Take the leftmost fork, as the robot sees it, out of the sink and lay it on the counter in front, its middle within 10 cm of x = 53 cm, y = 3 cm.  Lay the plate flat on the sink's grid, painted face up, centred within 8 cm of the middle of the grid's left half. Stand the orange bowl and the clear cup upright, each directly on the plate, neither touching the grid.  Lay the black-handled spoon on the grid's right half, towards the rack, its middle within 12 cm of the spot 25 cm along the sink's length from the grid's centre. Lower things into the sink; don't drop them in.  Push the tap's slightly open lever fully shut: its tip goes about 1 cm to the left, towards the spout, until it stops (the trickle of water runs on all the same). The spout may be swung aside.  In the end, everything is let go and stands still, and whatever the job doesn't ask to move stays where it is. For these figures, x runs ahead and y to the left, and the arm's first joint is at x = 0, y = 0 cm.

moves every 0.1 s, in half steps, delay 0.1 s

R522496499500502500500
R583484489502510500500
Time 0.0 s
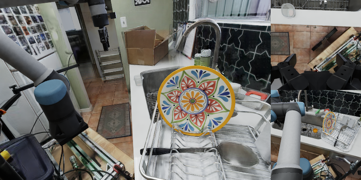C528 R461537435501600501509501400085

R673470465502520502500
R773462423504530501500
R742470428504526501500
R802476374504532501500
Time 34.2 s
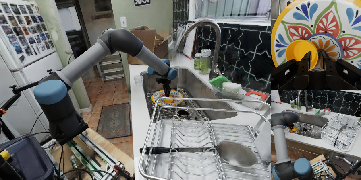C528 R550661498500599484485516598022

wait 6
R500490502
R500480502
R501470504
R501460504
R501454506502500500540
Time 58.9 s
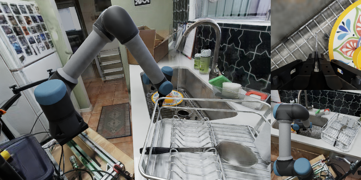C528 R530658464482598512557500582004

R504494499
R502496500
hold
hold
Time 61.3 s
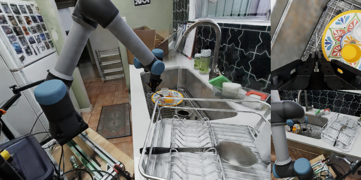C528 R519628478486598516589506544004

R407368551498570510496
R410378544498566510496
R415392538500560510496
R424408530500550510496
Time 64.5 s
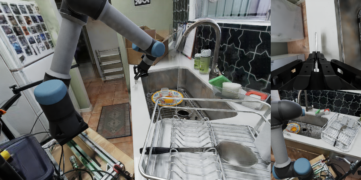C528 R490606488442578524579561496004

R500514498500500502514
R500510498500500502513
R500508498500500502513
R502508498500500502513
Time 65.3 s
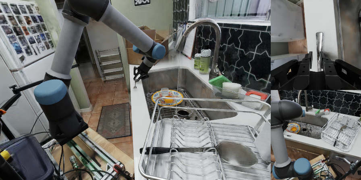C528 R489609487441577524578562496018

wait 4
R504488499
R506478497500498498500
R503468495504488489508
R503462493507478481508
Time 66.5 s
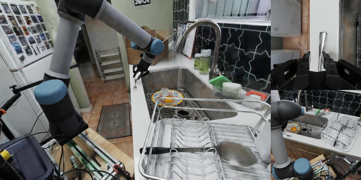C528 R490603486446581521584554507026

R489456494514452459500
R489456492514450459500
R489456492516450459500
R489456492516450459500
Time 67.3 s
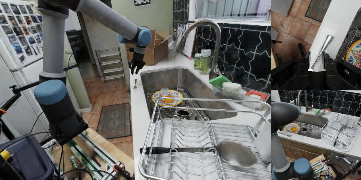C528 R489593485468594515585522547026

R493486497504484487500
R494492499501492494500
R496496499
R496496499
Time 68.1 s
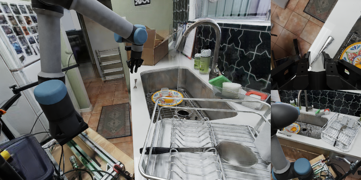C528 R488591484474595514582514556026

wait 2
R506500497
R517498489502498498500
R533496477501494496500
R554494459503492493500
R576490440504488489500
R599486420504484485500
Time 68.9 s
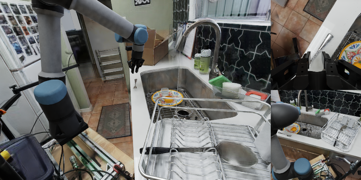C528 R490591482475596514581513557026

R618482399503480483500
R633478378503476481500
R644474356503472479500
R650470335501468478500
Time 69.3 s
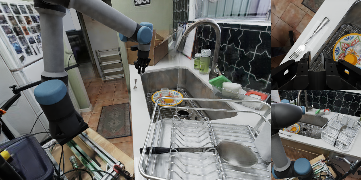C528 R503589471480597514577507564026

R653468312498466476500
R652466292496464476500
R614472334497472482500
R610470321495470483500
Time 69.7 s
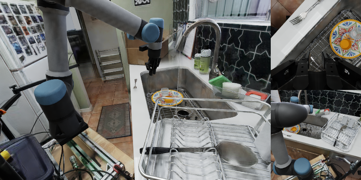C528 R521586450487599511567500574026

R605466305493470483500
R607462275491466483500
R583468317492472487500
R576466298490470487500
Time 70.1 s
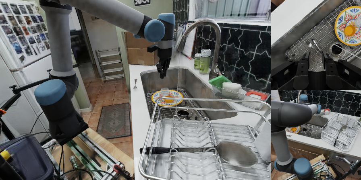C528 R533582427493599508557498582026

R567464283488468488500
R561460258484466488500
R546466305487472492500
R537464294487472494500
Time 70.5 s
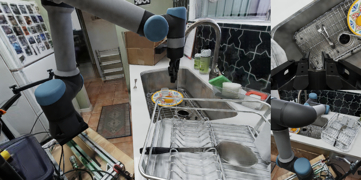C528 R542579402497600502546499589026

R527462285485470496500
R517460269483468497500
R506456256482466499500
R495456258482468501500
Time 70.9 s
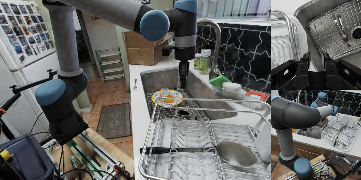C528 R545575377499600496534504594026

R484456268482470503500
R475458285484472504500
R470462306486474504500
R468466331489478506500
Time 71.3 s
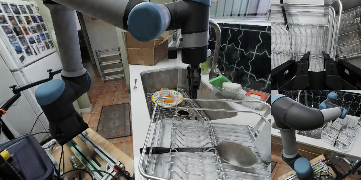C528 R544570349499599489522511597026

R468470357489482506500
R472476387491486505500
R479482418492490503500
R485486446496494503500
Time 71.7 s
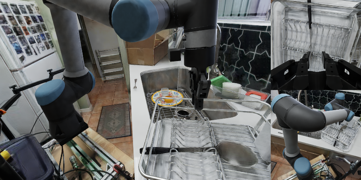C528 R540567332498599484513516598026

R493490467
R497492480
R498494488
R501496492
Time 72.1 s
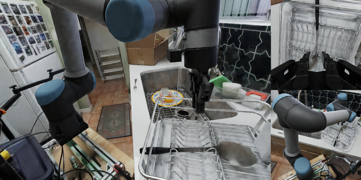C528 R539566327497599483511517598026

R501496496
hold
hold
hold
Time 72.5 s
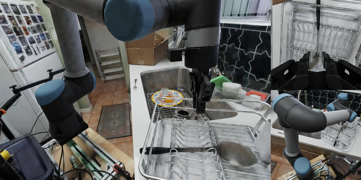C528 R539565326498599483511517598026

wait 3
R498514500496500501492
R498526500494500501492
R498526500494500501492
R498536502492500501490
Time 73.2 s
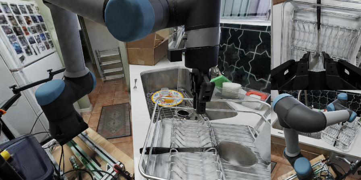C528 R539566326498598482511518598022

R496542503490500502500
R496536503492498501500
R496540503490498502500
R496544503490498502500
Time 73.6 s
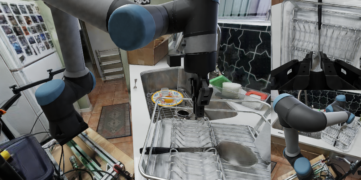C528 R539569326498598478511522597016

R498538502492500501500
R496542503490500502500
R496544503490500502500
R496538503492500501500
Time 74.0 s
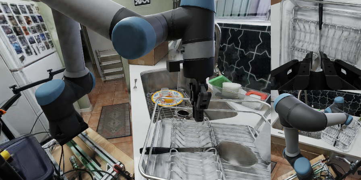C528 R538573326498597474511526596016

R496542503490500502500
R496544503490500504500
R496538503492500503500
R496542503492500503500
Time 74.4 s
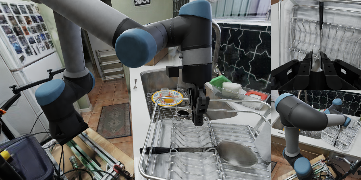C528 R538577326497595470511530595016

R496544503490500502500
R496538503492500501500
R496542503490500502500
R496544503490500502500
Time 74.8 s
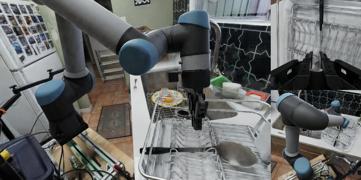C528 R538581326497594466511534594016

R496538503492498503500
R496540503490498504500
R494544503490498504500
R496536503492500501500
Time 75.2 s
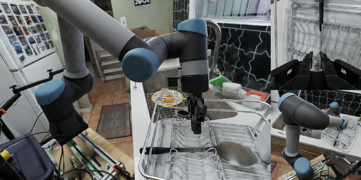C528 R538585326496593463510537592016

R494542503492500501500
R494544503490500502500
R496538503492500501500
R496540501492500503500
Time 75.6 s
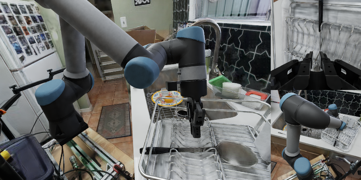C528 R538589325496591459510541591016

R496542501492500503500
R495544497494500503500
R495546495494500501500
R495546491
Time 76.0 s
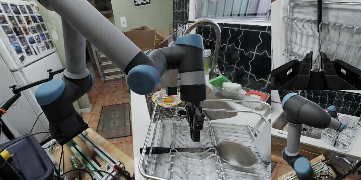C528 R538593325495590456510544589016

R494546489
R494546487
R494544485
R494536489
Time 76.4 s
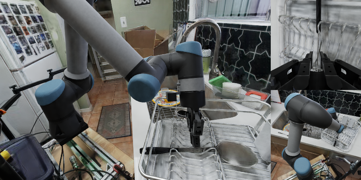C528 R537598324496589455510545588016

R495526493
R495518497500500502485
R496512499500500502485
R496510499500500502485
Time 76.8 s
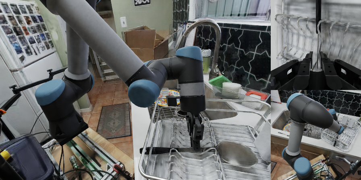C528 R537601322496589455510546588015

R496508499
R496506499
R496506501
R496506501
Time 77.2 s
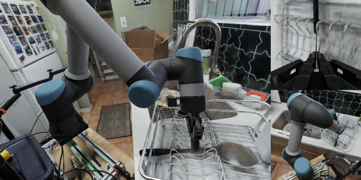C528 R537601322495589454510546588004

R496506501
R496506501
R496506501
R496506501
R494494501501500496496
R492482501500500488496
R492472501499500482496
R492460501498500476496
R494454501496500474496
R494450501496500472496
